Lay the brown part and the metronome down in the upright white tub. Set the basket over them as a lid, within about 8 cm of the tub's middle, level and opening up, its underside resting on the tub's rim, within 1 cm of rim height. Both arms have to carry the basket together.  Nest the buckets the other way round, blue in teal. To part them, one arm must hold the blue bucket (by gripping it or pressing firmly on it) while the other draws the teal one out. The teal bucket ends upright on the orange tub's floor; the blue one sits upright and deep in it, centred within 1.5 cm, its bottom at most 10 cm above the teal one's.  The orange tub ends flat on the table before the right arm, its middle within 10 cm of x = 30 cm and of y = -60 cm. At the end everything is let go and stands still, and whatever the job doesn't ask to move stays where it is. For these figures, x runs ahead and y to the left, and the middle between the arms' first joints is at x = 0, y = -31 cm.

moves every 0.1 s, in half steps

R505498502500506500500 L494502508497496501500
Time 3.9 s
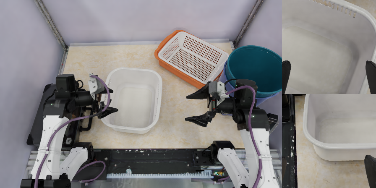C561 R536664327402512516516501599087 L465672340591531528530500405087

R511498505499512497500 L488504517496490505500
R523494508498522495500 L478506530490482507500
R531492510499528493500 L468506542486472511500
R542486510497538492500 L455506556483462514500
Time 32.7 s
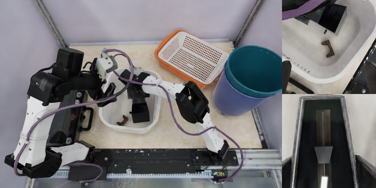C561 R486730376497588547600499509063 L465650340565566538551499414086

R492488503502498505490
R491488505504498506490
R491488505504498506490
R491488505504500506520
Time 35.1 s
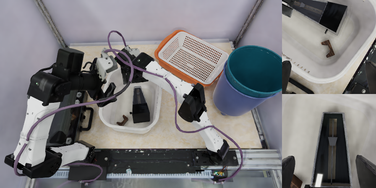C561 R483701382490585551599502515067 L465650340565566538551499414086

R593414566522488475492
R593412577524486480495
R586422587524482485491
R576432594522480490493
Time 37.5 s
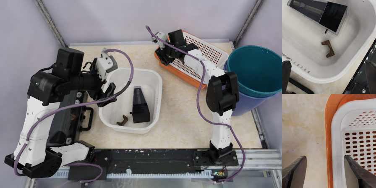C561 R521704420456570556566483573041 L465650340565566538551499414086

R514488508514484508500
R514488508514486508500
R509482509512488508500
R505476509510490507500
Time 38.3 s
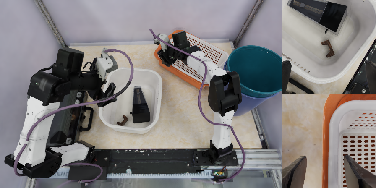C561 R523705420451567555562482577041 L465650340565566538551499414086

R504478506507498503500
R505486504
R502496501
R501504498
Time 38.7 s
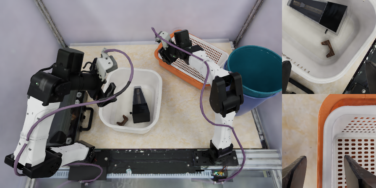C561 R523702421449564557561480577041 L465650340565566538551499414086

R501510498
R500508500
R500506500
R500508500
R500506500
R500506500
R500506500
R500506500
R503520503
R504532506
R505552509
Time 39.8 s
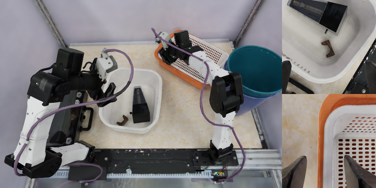C561 R523703421449564557561480577041 L465650340565566538551499414086

R508566512500500500500
R507562514
R506560516
R502554516
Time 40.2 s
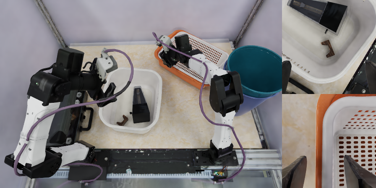C561 R525708421450564558562480576041 L465650340565566538551499414086

R498552514
R498550510
R499548508
R501546507
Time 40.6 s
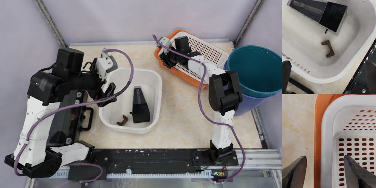C561 R525712423449563558562479576041 L465650340565566538551499414086

R500544509
R501546507
R500544504
R499540502
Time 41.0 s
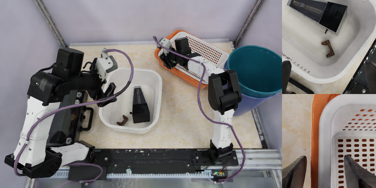C561 R525715423449563559562479576041 L465650340565566538551499414086

R499534502
R499530502
R499530502
R500528500
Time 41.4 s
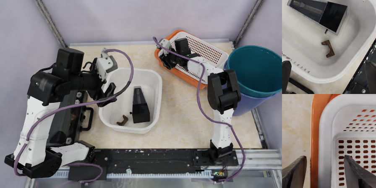C561 R525717424449563558562480576041 L465650340565566538551499414086

R501520498
R499508497
hold
R499494502
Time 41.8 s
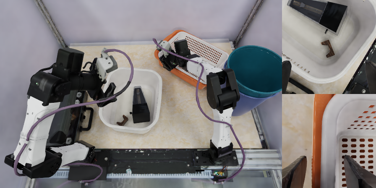C561 R525719424449564557561481577041 L465650340565566538551499414086

R500494500
R500494500
R500496500
R500496500
R500496500
R500496500
R500496500
R500496500
R500496500500500500460
R500496500500500500460
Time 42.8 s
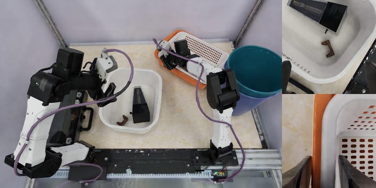C561 R525719424449564557561480577024 L465650340565566538551499414086

R500496500500500500472
R499498497499500502480
R499498497497500501480
R499498497497500501480
R500498491497498501490
R498498484496494500490
R495498476496488500490
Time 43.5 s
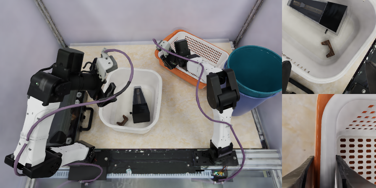C561 R525719424449564557560479577021 L465650340565566538551499414086

R494498469496482500490
R493498462495476502490
R488498457495474502490
R486498454495474502490
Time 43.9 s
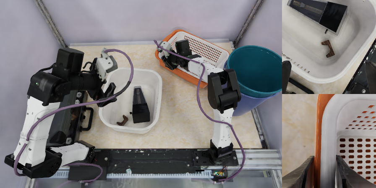C561 R526719423447564555556478580020 L465650340565566538551499414086

R484498458494478504490
R484498458494476504490
R480496456496474505490
R480498456496474505490
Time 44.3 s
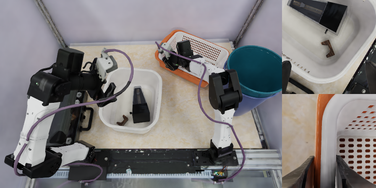C561 R527719421444564552552477583020 L465650340565566538551499414086

R480498458496478505490
R481496465496482505490
R481496469493486506490
R483498470493486506490
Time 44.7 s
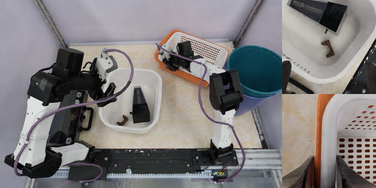C561 R527719420442564551549477584020 L465650340565566538551499414086

R482498472493488506490
R484498473493488506490
R484498477494492504490
R486498483494494504490
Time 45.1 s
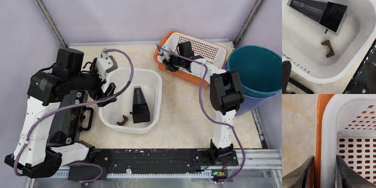C561 R526719418440564548545478586020 L465650340565566538551499414086

R490500489496498505490
R493500492
R494502495
R495502498
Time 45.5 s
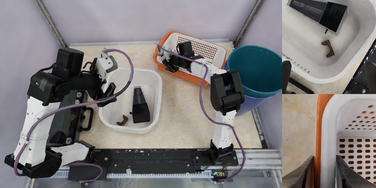C561 R525718416438563546544479587020 L465650340565566538551499414086

R495502498
R496502498
R496502498
R496502498
R496504498
R496502498
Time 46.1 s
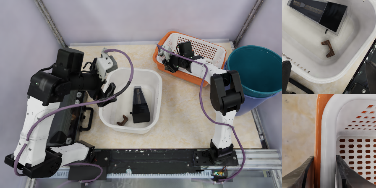C561 R525718416438563546544479587020 L465650340565566538551499414086

hold
hold
hold
hold
R503504499498500499522
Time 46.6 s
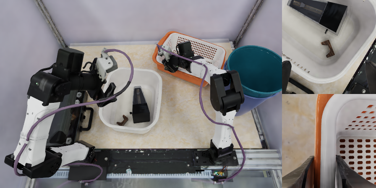C561 R524718416438563546545480587021 L465650340565566538551499414086

R503504499498500499522
R503504499499500497521
R512498517509502491500
R515498520511502490500
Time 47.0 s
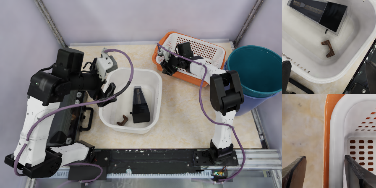C561 R522719414435563542545487588041 L465650340565566538551499414086

R515498520511502490500
R515498520510502492500
R514486517510502492500 L509504515499496502500
R509476513510502493500 L515508531497494501500
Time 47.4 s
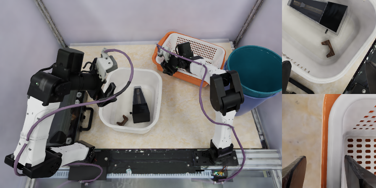C561 R523719414436564543544484588041 L465650340565566539552500414086

R507462510506502496500 L527514556497490501500
R503448508507502499500 L537522578494486499500
R500440509509502500500 L536520571496488498500
R498434510511502500500 L539520575496486498500
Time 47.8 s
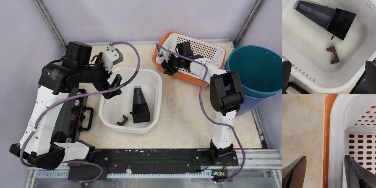C561 R524719413438566542544485589041 L468653348562567540556498417086

R499430508512502503500 L542520576499486497500
R500428509512502503500 L548522583499484497500
R502436510512502503500 L541518569499486497500
R506438511511502505500 L540518571499486497500
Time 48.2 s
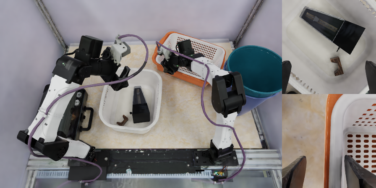C561 R524714412438566542544484589041 L474657359559568543561497421086

R508440510510502507500 L542518572500484496500
R511438509509502509500 L548520583500482496500
R510440511511502509500 L541514569502486495500
R513436510510500511500 L542512572504484495500
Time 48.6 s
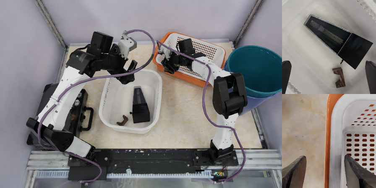C561 R524711411437565543543484589041 L478663369556570544566494425086

R515436507512500512500 L544506573508484493500
R521438503509500513500 L551510582506482492500
R520444505509500513500 L545508571505486494500
R522450499508500512500 L546508573506484492500
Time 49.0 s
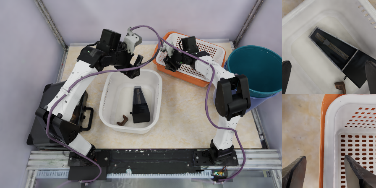C561 R525706412435562545544482588041 L483668378554570547570494429086

R522458495506500511500 L548504574509484491500
R525462489503500512500 L552506583510482492500
R521468492504500511500 L547502572509484491500
R523466493504500511500 L547508572508482493489
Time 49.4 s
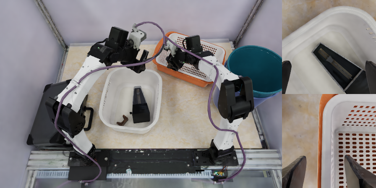C561 R528702411433559546545483588041 L489673388552569551575492434085

R524468491504498511500 L547508572509482491489
R526468490503498512500 L553510581511480490491
R524472491504498511500 L546508569510484492500
R522470490504498511500 L545512571509484491488
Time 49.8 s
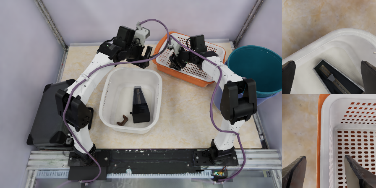C561 R530699410432557546545484588041 L494678397549568555579492440074

R520472489506498511500 L548510572511482490488
R523472488506498511500 L554510584512480488491
R521472492507500510500 L548508568511484490500
R521468498507500510500 L548514568511482490487
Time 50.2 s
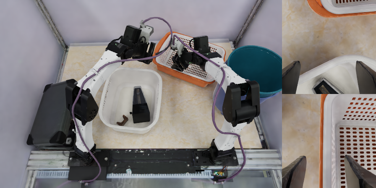C561 R533698407430555546546485588041 L499684407546566559583491445062

R518468499508498510500 L546514569511482490487
R519470497508498510500 L554514579515480487491
R519474497507498510500 L546510567512482488500
R516472498507498508500 L547518565512482488488
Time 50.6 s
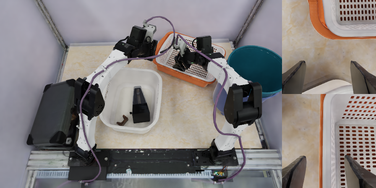C561 R535697407429553546546486588041 L504690416543563564587490451050

R514472502509498509500 L546518567512480488488
R515474500507498508500 L551514576515480487491
R515476500507500508500 L547512565514482489500
R513476501507500508500 L541514556512484488495
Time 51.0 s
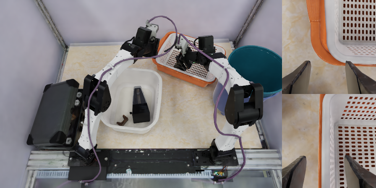C561 R536695406428552546546486588041 L509696425540560569590488458039

R511478500507500508500 L536508547511486490494
R510478502508498506500 L535498544514486489495
R509478504508500506500 L534496542514488489500
R510478507508500506500 L531496534510490492500
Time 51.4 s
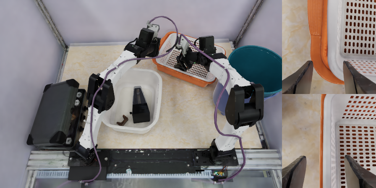C561 R536695406428552545546487588041 L511700430538558572591487462034

R508478506508500506500 L529494528510492492500
R508478506508500506500 L528492526510492493500
R508480506506500505500 L524494520510492493500
R505484504505500504500 L526496520510492493500
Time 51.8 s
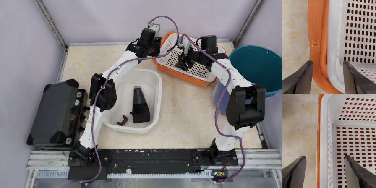C561 R537693406427549547546485587041 L513701433538556574592486464034

R501492503 L526496520510492493500
L523496517507494494500
L520492514507496494500
L517486510506496496500
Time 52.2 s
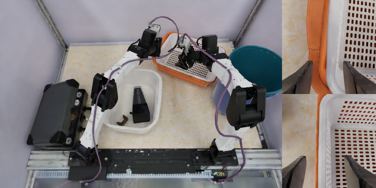C561 R537692406426548547546485588041 L514703434537555575592486465034

L516484507506496496500
L516484507506496496500
L515488505506496496500
L514494504
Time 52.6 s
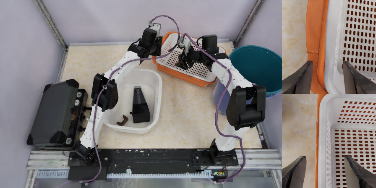C561 R537692406426548547546485588041 L515701435537553576593485465034

L512496503
L505498502
L500498504
L497496503
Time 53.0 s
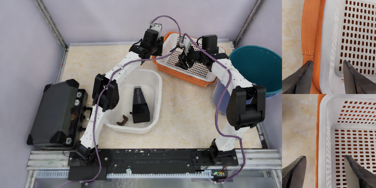C561 R537692406426548547546485588041 L516701435537552577593485466034

L497496501
hold
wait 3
L501508498
L503518497
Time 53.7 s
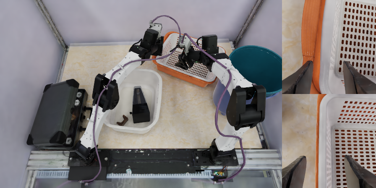C561 R537692406426548547546485588041 L516701436537551578593485466034

L504524495
L503534493500502500500
L502534490
L504526491
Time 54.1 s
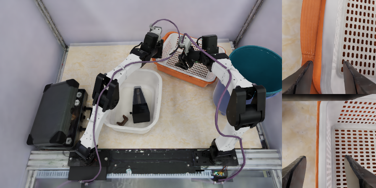C561 R537692406426548547546485588041 L516707435536553577593485466034

L508510493503502497500
L510502493507502494500
L510508492504502495500
L509510489
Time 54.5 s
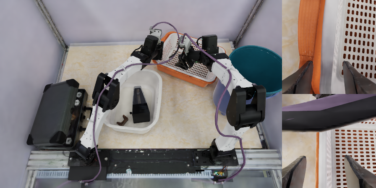C561 R537692406426548547546485588041 L517710436537550578593485466034

L508514486
L505520485
L504524482
L502530481494502504500
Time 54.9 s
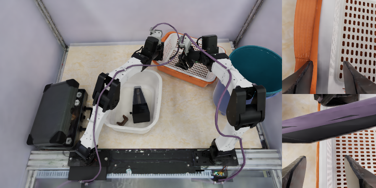C561 R537692406426548547546485588041 L518711436538548579592484465034

L501530483494502504500
L499528487
L499526488
L497526488
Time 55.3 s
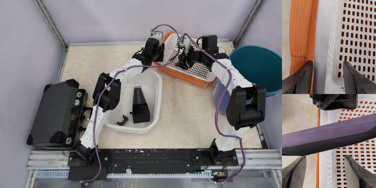C561 R537692406426548547546485588041 L519712435539548579592484465034

L497524488494500504500
L494524489494500504500
L494524489494500504500
L494524489494500504500
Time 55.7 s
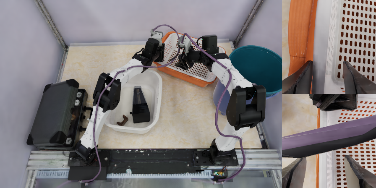C561 R537692406426548547546485588041 L519712435539547579592483464034

L494522489494500504500
L492520490493500506500
L492520488493500506500
L492518488493500506500
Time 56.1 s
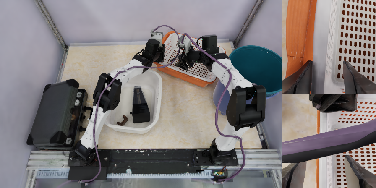C561 R537692406426548547546485588041 L520713435539546579592483464034

L492518488493500506500
L492518490491500505500
L493518492493500506500
L493516492493500506500
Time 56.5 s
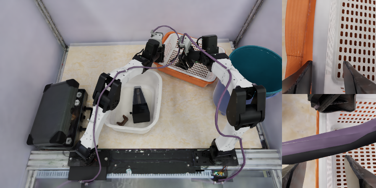C561 R537692406426548547546485588041 L520713435539547579592483464034

L495516491494500504500
L496514494494500504500
L498512495
L497512497
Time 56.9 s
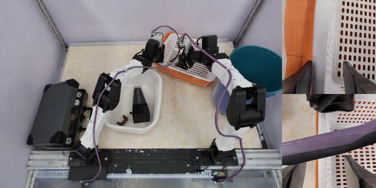C561 R537692406426548547546485588041 L519713434539548579592484464034

L499512497
L499510497
L499510497
L501510498
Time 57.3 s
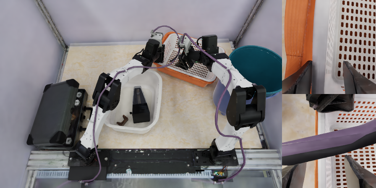C561 R537692406426548547546485588041 L519713434539548579592484465034

L501510498
L501510498
L500510500
L499508502
L502508501
L502508501
L502508501
L502508501
L502508501
L502508501
L500508500
L502506501
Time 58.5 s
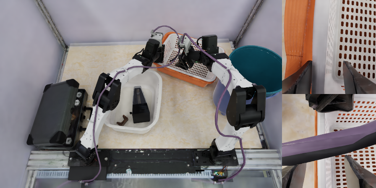C561 R537692406426548547546485588041 L519713434538549578592484465034

L502508501500500500466
L502508501500500500466
L504504500501502498478
L507504499501504498485
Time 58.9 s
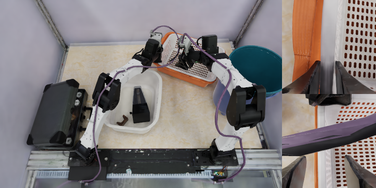C561 R537692406426548547546485588041 L518714434536550579593485466016

L507504499501504498485
L505504498501502498485
L502490501502502501490
L497476503
L490458507503502503490
L488442508505504504490
L488430508506504505490
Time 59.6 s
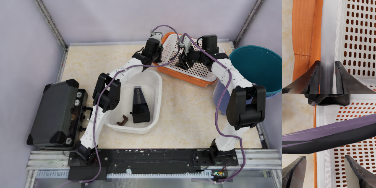C561 R537692406426548547546485588041 L518714433536553576593484467016

L491432509511506505490
R499496497503500499500 L489424515515504505490
R499494497 L489418519519504502490
R500492496 L489414524521504503490
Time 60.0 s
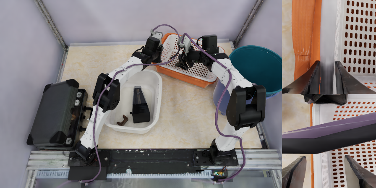C561 R537692406426548547546485587041 L517713432535557574593485467016

R500490496 L488410526522504501490
R499488493503500497500 L488404527523504502490
R499488493 L489402530526504501490
R500486491 L488398532526504501490
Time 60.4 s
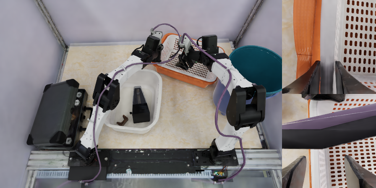C561 R537693406427549547546485587041 L516712431534559573594486467016

R500484491 L490398533529504500490
R499482493 L491400533529504500490
R499482493505500498500 L493404534529504498490
R499482493507500499500 L493404534529504498490
